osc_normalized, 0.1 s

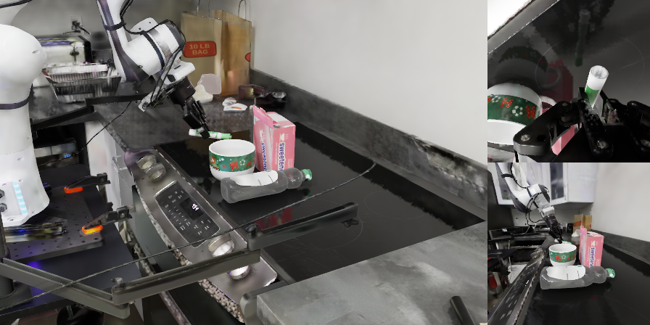R 525 183 76, 41 -29 -87, 56 83 -2, 18. Camera -15 -1120 584, 42 82 -39, 89 -45 0

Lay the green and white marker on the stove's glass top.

[0.002, 0.011, -0.043, -0.004, -0.008, -0.008, 0.99]
